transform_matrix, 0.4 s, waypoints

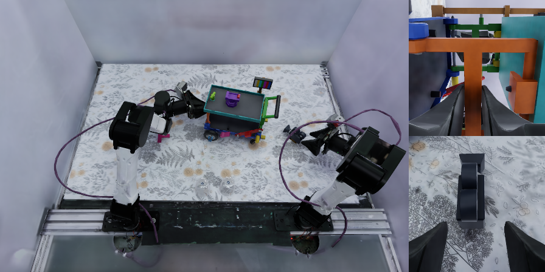R 303 -370 65, 69 66 -28, 68 -73 -4, 52. L 419 23 118, 32 -95 0, 0 0 100, 14. Camera -194 36 937, 50 1 -86, 0 -100 -1
right matrix: 0.231 0.683 0.693 0.303 0.170 -0.729 0.663 -0.370 0.958 -0.035 -0.284 0.065; gripper: 0.052
left matrix: 0.948 -0.001 0.319 0.419 0.319 0.001 -0.948 0.023 0.001 1.000 0.001 0.118; gripper: 0.014

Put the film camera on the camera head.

right matrix: 0.186 0.682 0.707 0.317 0.179 -0.731 0.658 -0.351 0.966 0.004 -0.258 0.049
left gripper: 0.000
